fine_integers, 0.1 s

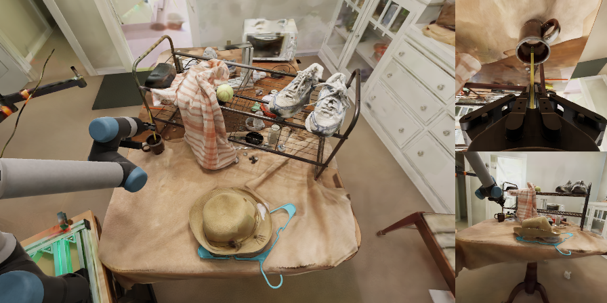R 465 458 173, 47 55 -69, -77 64 -1, 6. Camera 456 -267 849, 29 51 -81, 87 -49 -1
46509,45802,17303,-10059,21520,4196,598

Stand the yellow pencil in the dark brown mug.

46484,45817,14804,-10062,21539,4205,0
